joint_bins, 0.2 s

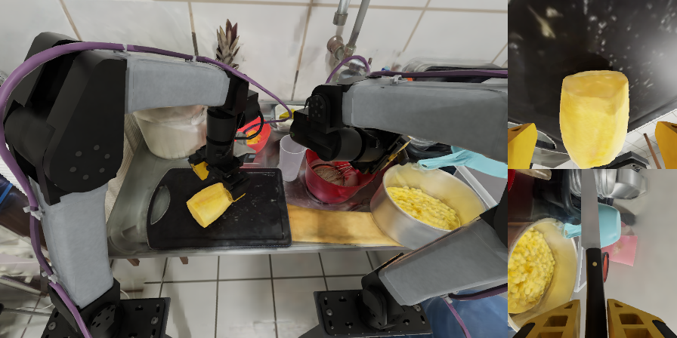R joints 25 86 61 -86 70 21, 247 -307 218, 29 -90 -31, 12 -29 95, 15. L joints -37 113 88 -76 1 8, 259 57 85, -16 10 -98, -69 -72 4, 88. Camera -80 7 532, 66 -6 -75, -5 -100 4

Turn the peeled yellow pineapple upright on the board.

128 128 128 128 128 128 0 128 134 130 127 128 128 244
